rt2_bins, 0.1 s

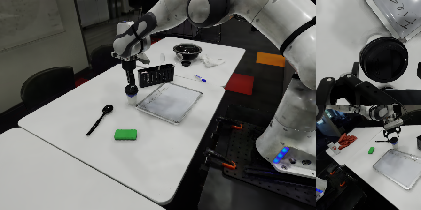R 723 -208 118, 0 1 -100, -66 75 1, 89. Camera 193 566 654, 34 -74 -58, -91 -42 0

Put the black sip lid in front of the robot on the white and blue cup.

0 128 128 132 128 128 128 0
